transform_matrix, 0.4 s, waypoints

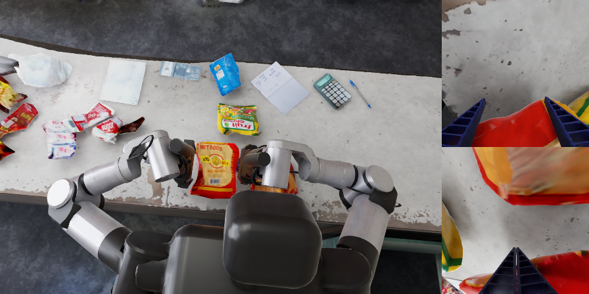R 324 16 71, 21 25 -94, -98 7 -20, 3. L 309 165 77, 18 -15 -97, 98 -4 19, 85. Camera 36 58 1116, 32 2 -95, 8 -100 1
right matrix: -0.017 -0.977 0.214 0.324 -0.965 0.072 0.253 0.016 -0.262 -0.202 -0.943 0.071; gripper: 0.003
left matrix: 0.069 0.981 0.182 0.309 0.988 -0.043 -0.146 0.165 -0.135 0.190 -0.973 0.077; gripper: 0.085

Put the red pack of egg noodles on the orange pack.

right matrix: 0.001 -0.973 0.231 0.319 -0.954 0.068 0.294 -0.017 -0.301 -0.221 -0.928 0.086
left matrix: 0.099 0.972 0.213 0.308 0.983 -0.061 -0.176 0.109 -0.158 0.226 -0.961 0.088; gripper: 0.086
